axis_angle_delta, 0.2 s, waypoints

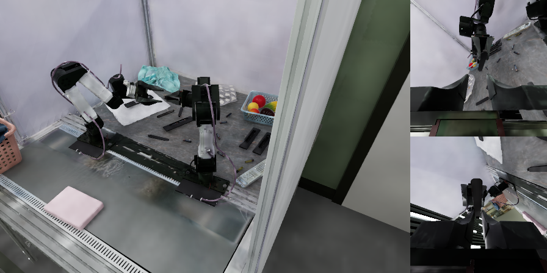R 224 -11 217, 4 95 -31, -61 -22 -76, 16. L 232 58 212, 15 -98 15, -66 -21 -72, 50. Camera -712 -644 902, 70 33 -64, 43 -90 0

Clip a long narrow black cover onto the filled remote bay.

right position: -0.6 -0.4 2.2; rotation: 0.90 -0.07 0.42 5.8; gripper: 0.0
left position: -0.2 -1.5 0.9; rotation: 0.05 -0.74 -0.67 5.9; gripper: 5.0
